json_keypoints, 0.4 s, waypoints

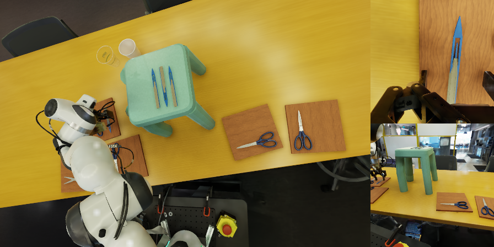R 578 443 26, 0 0 -100, -33 94 0, 71. Camera 452 -196 965, 11 22 -97, 3 -98 -22
{"arm": {"points": [577.7, 443.2, 146.0, 592.7, 399.9, 26.1, 562.6, 485.7, 25.8]}}

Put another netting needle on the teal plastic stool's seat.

{"arm": {"points": [572.1, 440.9, 144.2, 578.8, 418.8, 24.2, 564.8, 462.5, 24.2]}}
